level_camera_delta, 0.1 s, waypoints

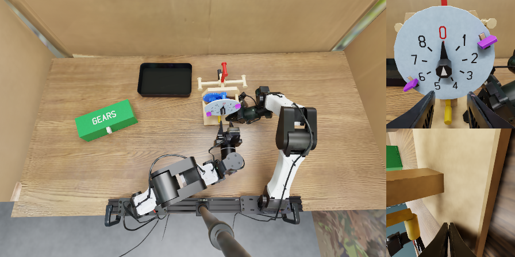R 154 870 349, -83 56 -4, 56 83 4, 0. L 122 747 278, -3 1 100, 100 4 3, 35. Camera 893, -1 94 33, 100 1 0

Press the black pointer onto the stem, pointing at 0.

R510526490495499490501 L493488491501498498501
